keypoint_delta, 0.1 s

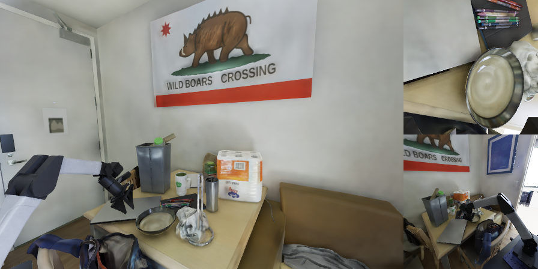R -363 450 731, 54 81 24, 84 -54 -8, 46. Camera 572, 0 12 99, 100 1 0

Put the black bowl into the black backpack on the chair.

R504517504497505487504499493
